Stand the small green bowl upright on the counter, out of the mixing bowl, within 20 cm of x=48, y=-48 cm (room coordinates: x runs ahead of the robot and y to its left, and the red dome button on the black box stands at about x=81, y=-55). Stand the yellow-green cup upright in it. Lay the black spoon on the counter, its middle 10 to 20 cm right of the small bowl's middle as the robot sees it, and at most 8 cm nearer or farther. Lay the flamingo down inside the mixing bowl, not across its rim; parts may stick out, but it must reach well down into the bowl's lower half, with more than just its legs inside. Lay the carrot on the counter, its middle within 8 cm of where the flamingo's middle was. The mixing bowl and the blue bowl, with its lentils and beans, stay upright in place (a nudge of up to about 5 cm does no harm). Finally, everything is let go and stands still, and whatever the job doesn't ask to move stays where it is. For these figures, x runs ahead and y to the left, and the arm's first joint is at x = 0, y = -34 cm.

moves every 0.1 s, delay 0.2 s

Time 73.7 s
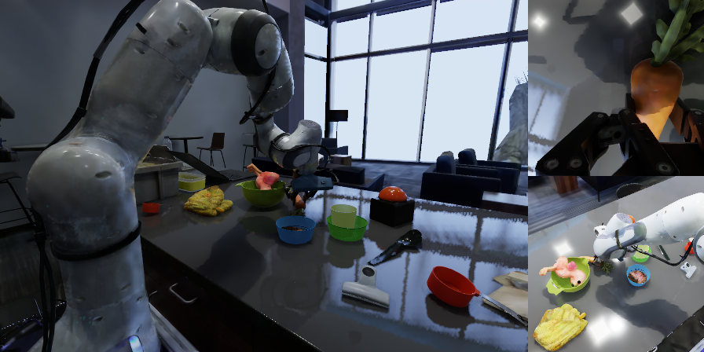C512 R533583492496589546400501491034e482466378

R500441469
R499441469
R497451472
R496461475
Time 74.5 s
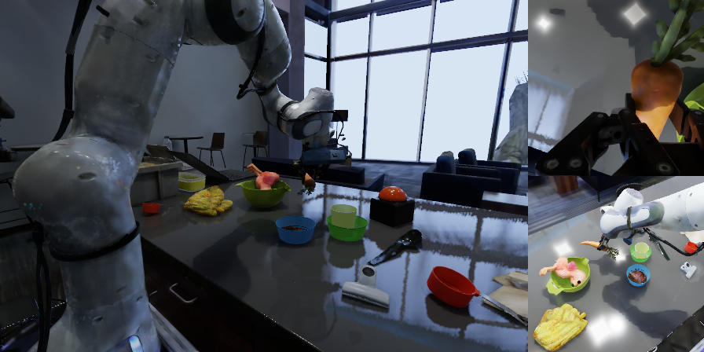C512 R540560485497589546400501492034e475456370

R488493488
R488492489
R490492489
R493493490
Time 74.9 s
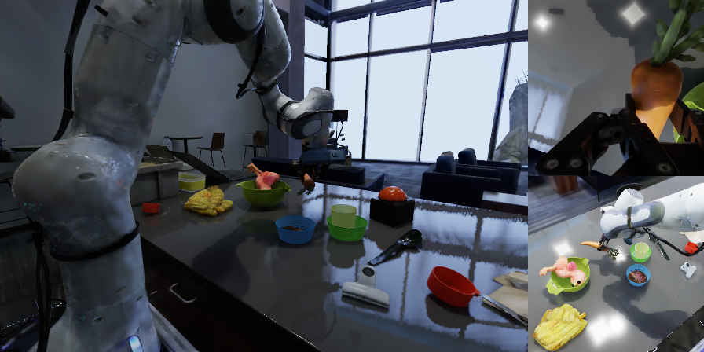C512 R539560484496589546400501491034e474455370

R496495494
R498498497
hold
R501502502
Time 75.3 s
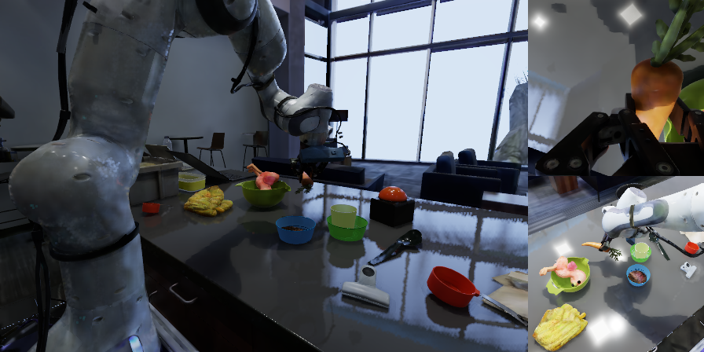C512 R537558481496589546401500490034e472453368

R502502503
R503501503
R503501503
R503501503
R502501503
R502501504
R502501504
R502501504
R502501504
R502500504
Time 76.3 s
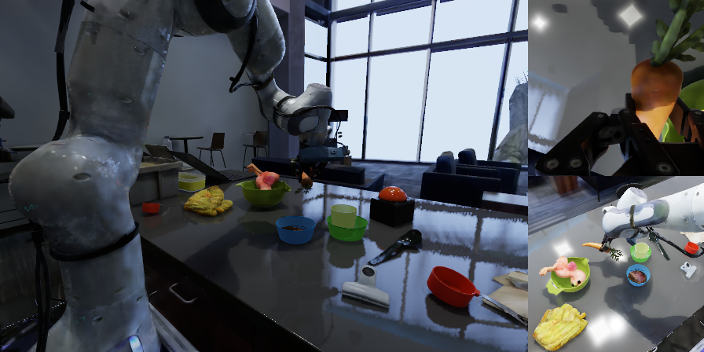C512 R536558481496589545401500490034e471453368

R502499503
R501499503
hold
hold
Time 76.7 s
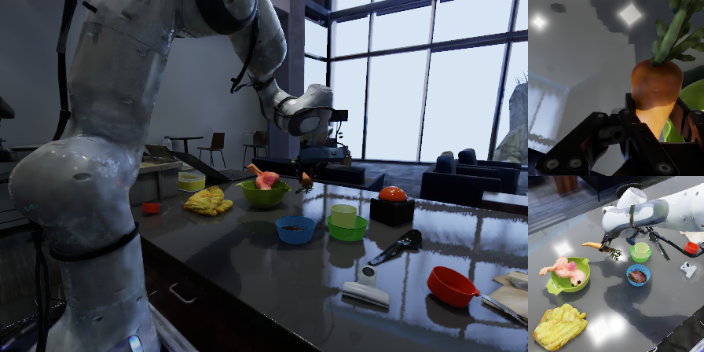C512 R537558481495589546401500490034e472453368

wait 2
R507497494
R516494487
R533493474500503500490
R547494462500506501490
R559496451500509501490
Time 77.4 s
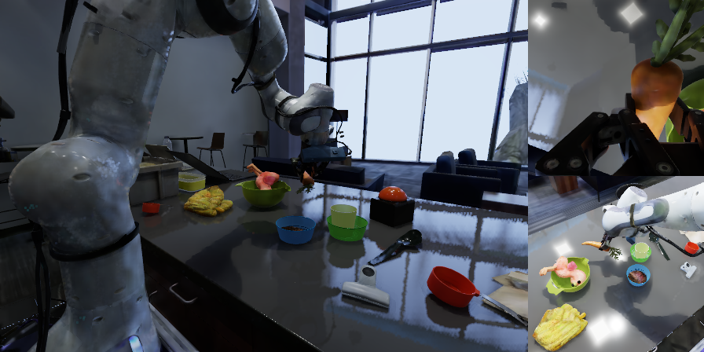C512 R539558481496589546401501490034e473453367

R564497446500511501490
R566498446500512501490
R565499448501512501490
R565500450501511502490
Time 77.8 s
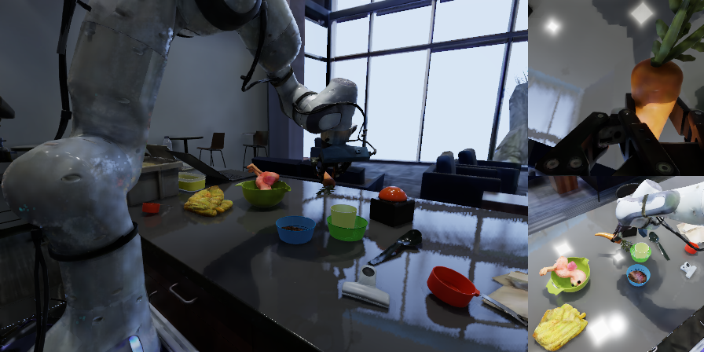C512 R557556467502589546400502499034e475454364

R565501450501511502490
R566500450502511502490
R567500451502512501490
R567500451502512501490
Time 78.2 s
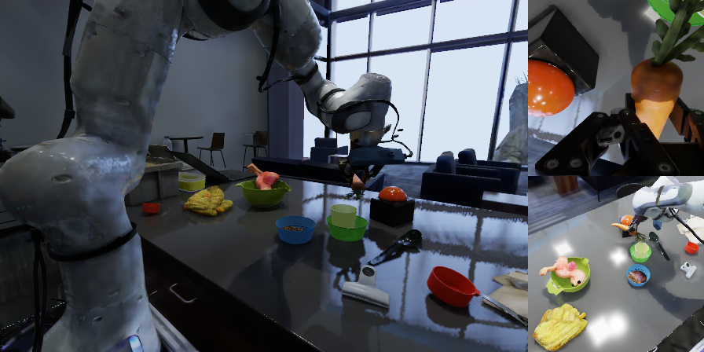C512 R577556451508588546401503512034e480456360

R567500451502512502490
R567499451502512502490
R568499451502512502490
R569499451502512502490
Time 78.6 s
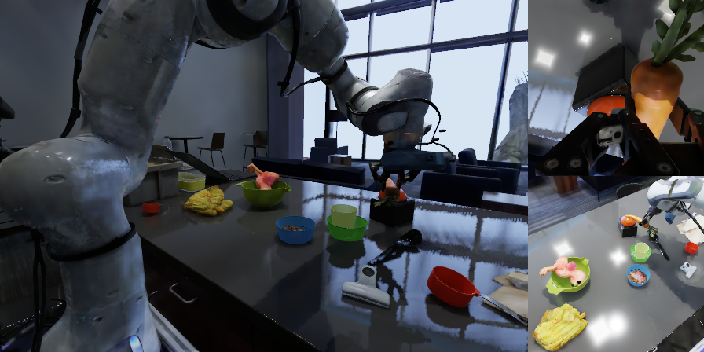C512 R597557436514588546403503524034e487461357

R570499451502513502490
R570507452502513502490
R570514453501514502490
R562534461501511502490
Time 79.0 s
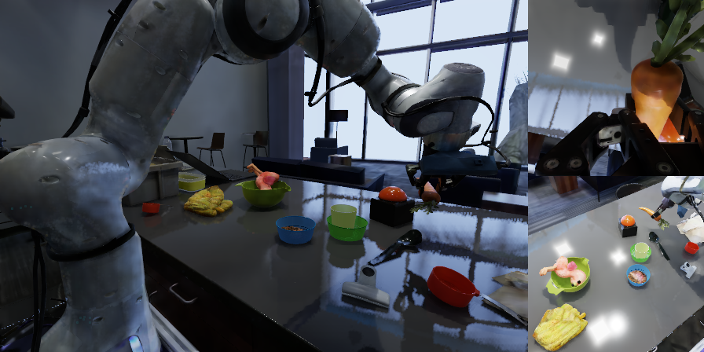C512 R617556420519587546406503534034e495469354

R555550469500508502490
R540558481500506502490
R528558489499504501490
R518544495
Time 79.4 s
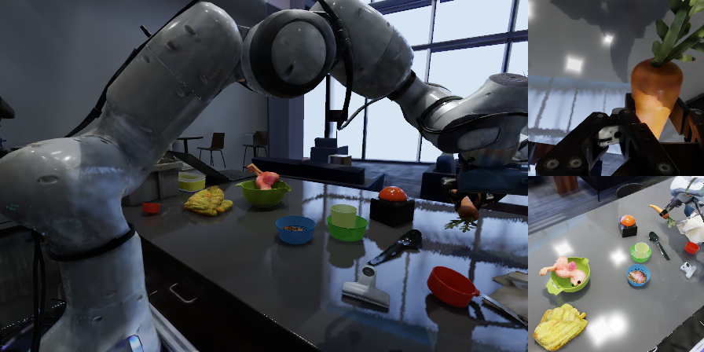C512 R633566409523586545410501543034e505482353

R514529497
R511517499
R510511499
R508506497
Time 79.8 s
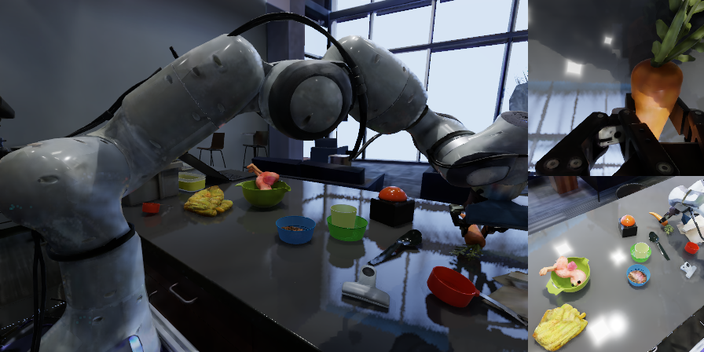C512 R637582408522586546411499545034e510495354

R507503496
R506501496498500498524
R506501495498500498524
R505501496498500498524
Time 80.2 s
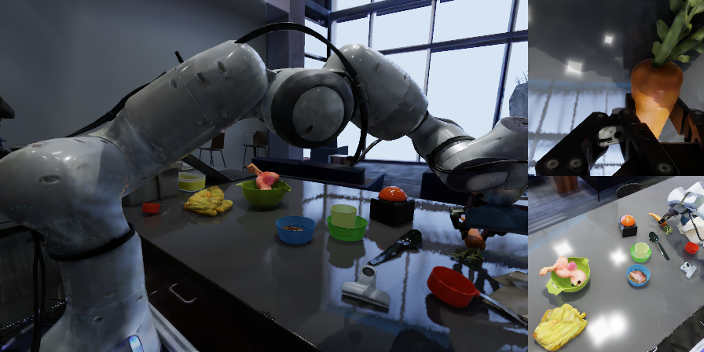C512 R638584408522586546411499545034e511497354

R505501496498500499518
R503500498499500499507
R502499499
hold
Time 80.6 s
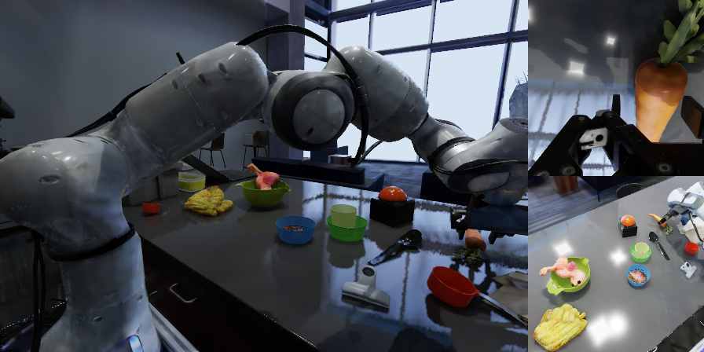C512 R639584407523586545411501545058e511498354

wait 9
R496491495
R494481491
R489467484
R483455478
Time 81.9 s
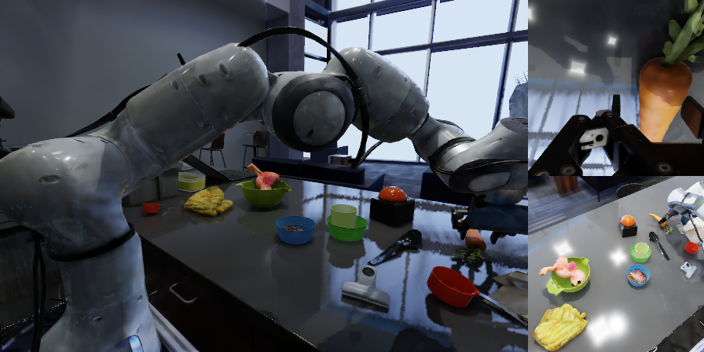C512 R640584407524586544411502545058e511498354

R473445476500500502527
R464439477500500504527
R456439482500499504527
R452441485500499505515
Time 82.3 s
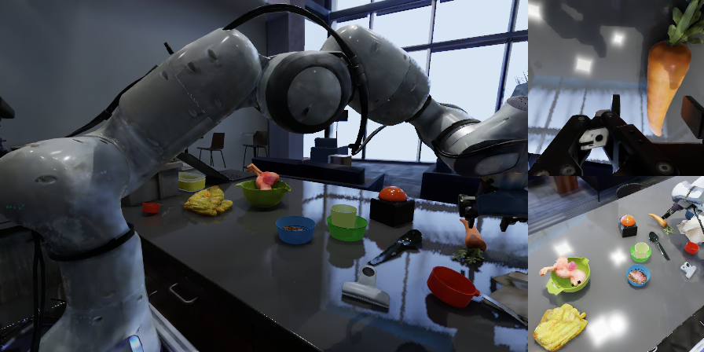C512 R641572403527586544411505546064e508490352

R455453489501500505500
R459465491502500505500
R468482493502500505500
R475494495502500504500
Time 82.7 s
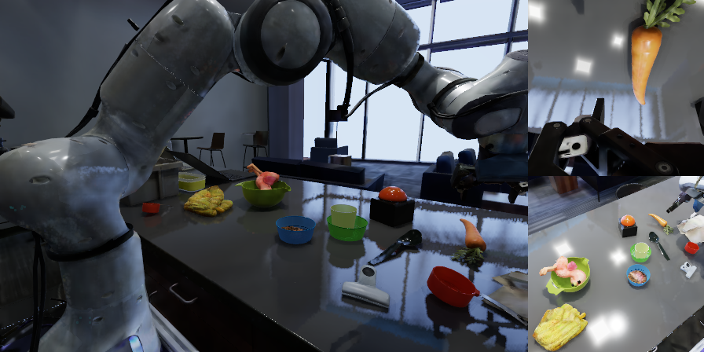C512 R634554399527586543411505545085e501476349

R481500496502501504500
R484502498503501504500
R486500498503501503500
R488498498503501503500
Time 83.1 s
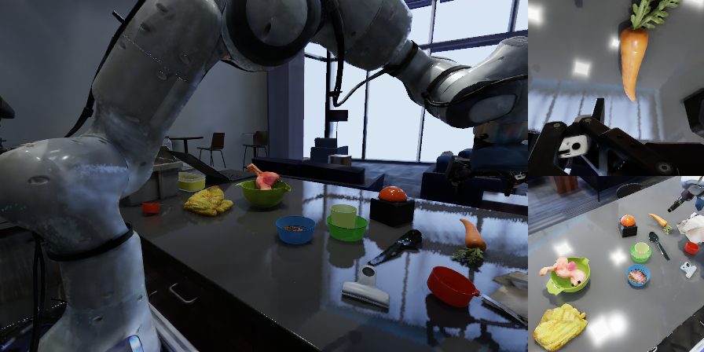C512 R630551398525587542411504544085e498471349

R489497497
R492496497
R494497499
R497499500
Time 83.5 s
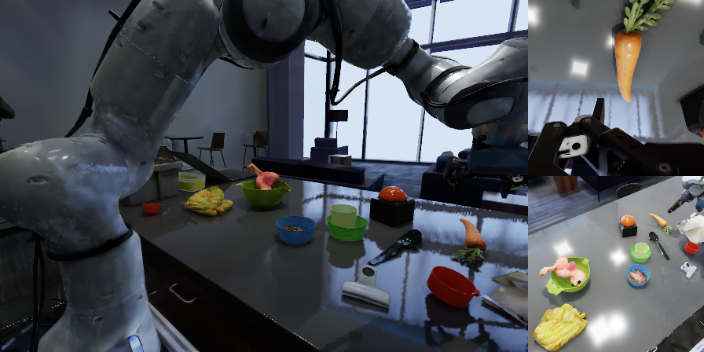C512 R628551398524587544411502546085e497470348

hold
R501502501
R502502500
R502501500
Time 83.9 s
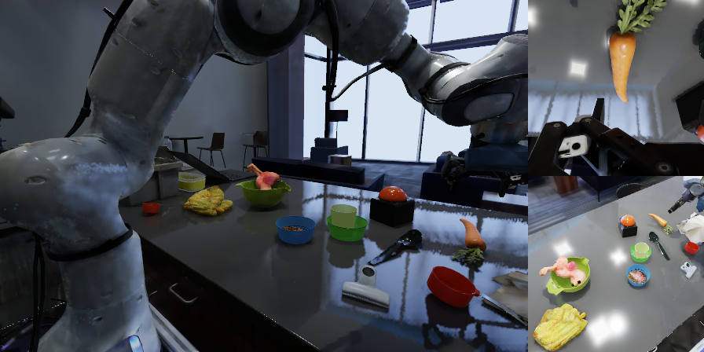C512 R626550398523587544411500546085e496469348

R502501500
R502501500
R502501500
R503501500
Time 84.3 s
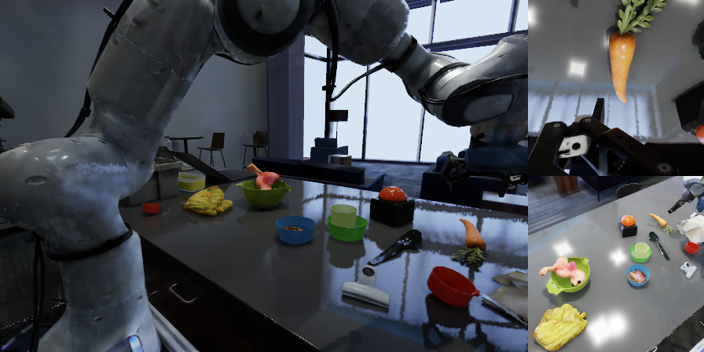C512 R626551398523587544411501545085e496469348

R502501500
R502501500
R502501500
R502501500
R502501500
R502500500
R503500500
R503499500
R503499501
R503499501
R502499501
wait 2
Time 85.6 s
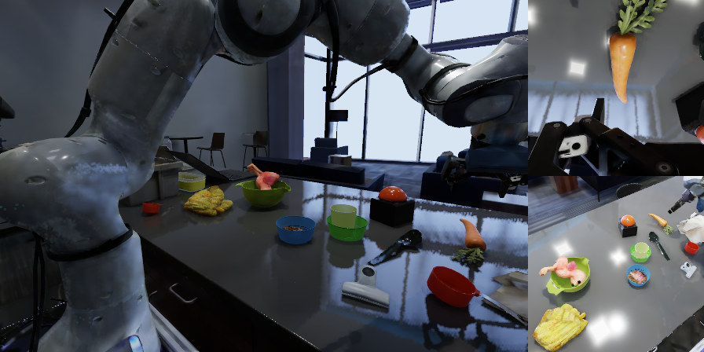C512 R626551398523587544411501545085e496469348

hold
hold
hold
hold
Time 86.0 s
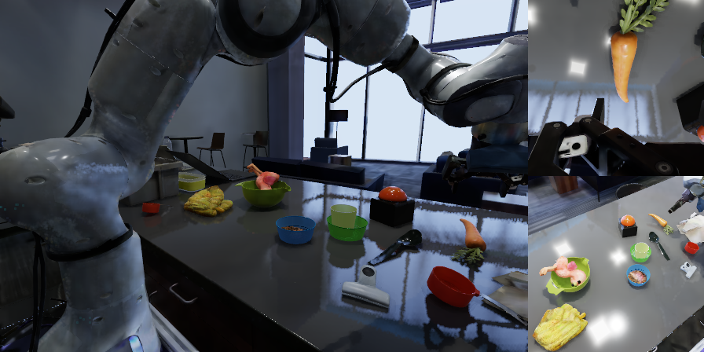C512 R627551398523587544411501545085e496469348

hold
hold
hold
hold
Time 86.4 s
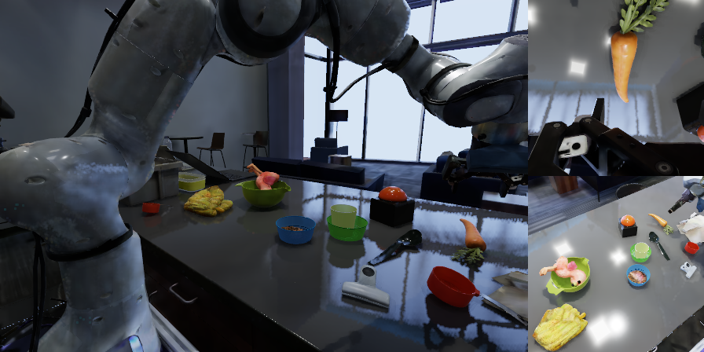C512 R627551398523587544411501545085e496469348

done
